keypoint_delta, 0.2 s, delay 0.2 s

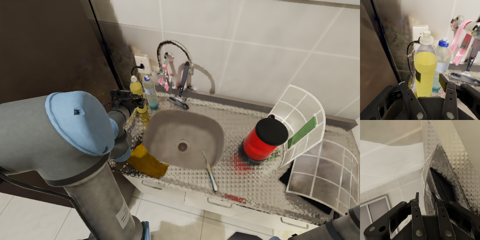R 605 720 38, 53 1 85, -31 93 18, 32. L -229 636 557, 9 42 90, 99 1 -11, 68. Camera 792, 0 84 55, 100 0 0

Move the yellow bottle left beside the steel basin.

R493473478500549504494539489 L504506530506501499497502501
